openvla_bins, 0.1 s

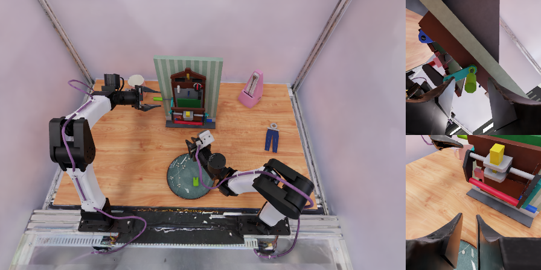R -52 21 865, -55 -73 40, 83 -47 30, 19. L -194 -155 914, 82 -10 56, 5 -97 -24, 51. Camera 917, 2 -50 -86

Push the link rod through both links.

128 128 128 128 128 128 60 127 128 128 142 130 129 151
